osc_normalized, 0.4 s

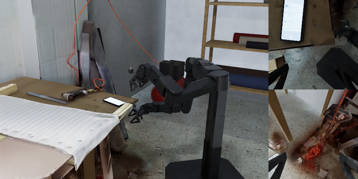R 610 -265 -240, 84 -8 -54, -1 -99 13, 99. L 616 -6 120, 27 -29 -92, -73 -68 0, 100. Base. Camera 993 1821 790, -18 -92 -34, -98 19 0

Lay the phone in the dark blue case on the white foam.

[0.000, 0.000, 0.000, 0.000, 0.000, 0.000, -0.99, 0.000, 0.000, 0.000, 0.000, 0.000, 0.000, -0.99, 0.129, 0.019, -0.018]
